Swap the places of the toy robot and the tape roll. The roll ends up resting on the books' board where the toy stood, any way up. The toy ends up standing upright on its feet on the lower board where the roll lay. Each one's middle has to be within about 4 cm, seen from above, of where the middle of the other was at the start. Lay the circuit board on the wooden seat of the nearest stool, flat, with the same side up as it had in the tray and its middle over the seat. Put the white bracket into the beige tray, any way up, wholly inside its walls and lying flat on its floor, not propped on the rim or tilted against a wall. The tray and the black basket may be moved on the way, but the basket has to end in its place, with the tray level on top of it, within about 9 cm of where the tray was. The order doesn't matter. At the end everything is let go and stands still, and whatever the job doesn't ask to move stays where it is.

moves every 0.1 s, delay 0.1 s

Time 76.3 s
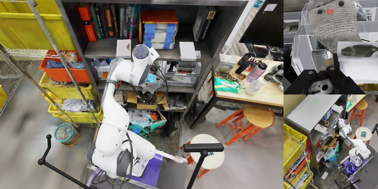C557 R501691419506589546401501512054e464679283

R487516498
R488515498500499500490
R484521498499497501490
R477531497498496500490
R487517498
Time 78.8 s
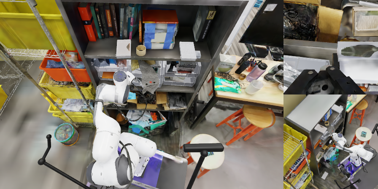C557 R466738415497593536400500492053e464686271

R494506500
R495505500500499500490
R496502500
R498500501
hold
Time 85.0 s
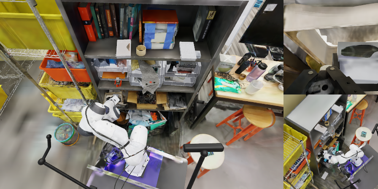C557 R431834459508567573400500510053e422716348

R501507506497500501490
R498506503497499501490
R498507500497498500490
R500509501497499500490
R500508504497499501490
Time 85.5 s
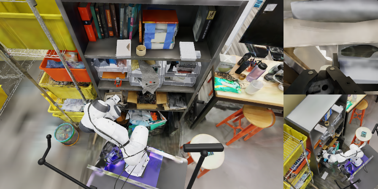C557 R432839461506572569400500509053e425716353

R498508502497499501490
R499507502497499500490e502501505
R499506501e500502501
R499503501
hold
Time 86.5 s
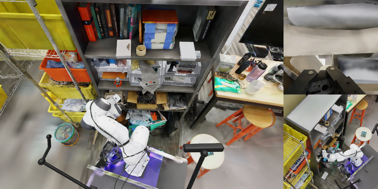C557 R432841462506574567400500508061e426715354

R500500500500500500511
R499482486503500500500
R499465473506500500500
R498461455501500500500
R498470450494501500500
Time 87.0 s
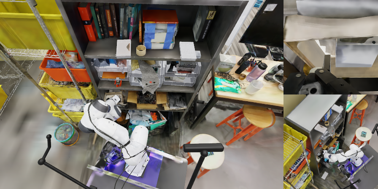C557 R430831452505571570400499508072e426710348

R502479466492501500500
R503486480494500500500
R501494487497500500500
R501496488498500499500e503492488
R500495488497500499500
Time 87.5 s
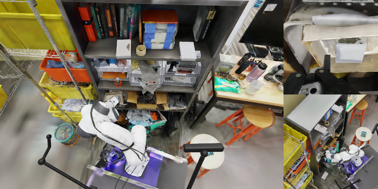C557 R431825441505577564400500508072e431696337

R500495490
R501495493498500501500
R502497493
R500497491498500500500
R500497491
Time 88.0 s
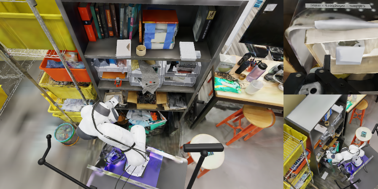C557 R430823437505579561400500508072e433693334

R500497495
R501499498
hold
hold
hold
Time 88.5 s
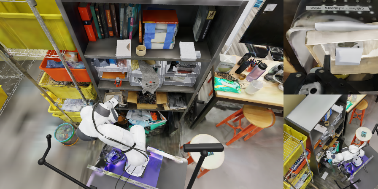C557 R430823436505579561400500508072e433692333

hold
hold
hold
hold
hold
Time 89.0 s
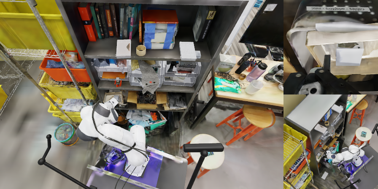C557 R430823436505580560400500508072e433692333

hold
hold
hold
hold
hold
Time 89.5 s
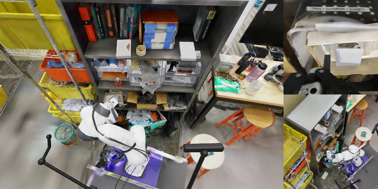C557 R430823436505580560400500508072e433692333

done
